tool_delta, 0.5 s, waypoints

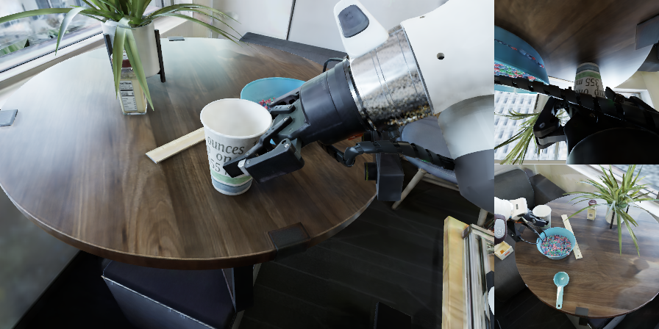R 9 232 287, -71 67 22, -26 3 -96, 82. Camera 294, 6 67 74, 100 -9 0

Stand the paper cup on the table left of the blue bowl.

R490503502497497502506
